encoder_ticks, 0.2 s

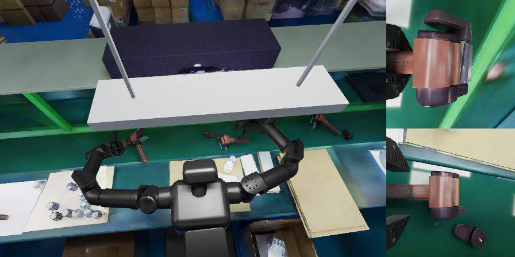R joints -86 -73 89 -91 -22 10 81, 471 -341 147, -4 34 -94, 99 12 0, 67. L joints 49 97 34 -85 125 46 -11, 485 404 112, 44 -51 -74, 8 -80 60, 30. Camera -192 35 1347, 53 -4 -85, -9 -100 -1
1074,1216,3061,1016,1799,2161,2968,67,2611,3154,2437,1085,3471,2569,1927,30

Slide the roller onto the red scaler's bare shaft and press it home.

1074,1216,3061,1016,1799,2161,2968,68,2613,3253,2439,1140,3434,2580,1975,0
